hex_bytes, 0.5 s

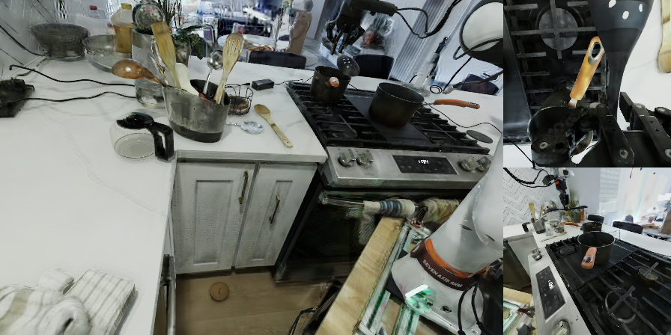R 337 183 942, -1 100 6, -100 -1 -8, 19. Camera 451, 10 63 77, 99 -16 0

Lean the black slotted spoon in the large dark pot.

71D50D7B580771A804FFF
